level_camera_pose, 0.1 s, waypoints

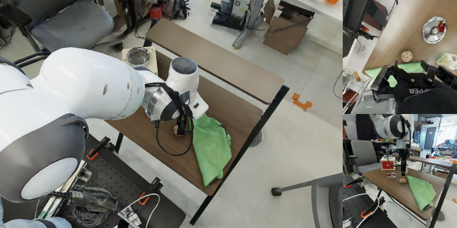R 33 832 390, -1 100 -2, -1 2 100, 80. Camera 915, 0 89 46, 100 0 0
R508708347499600498499502600080

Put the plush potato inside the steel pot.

R508709347500600500499500600080
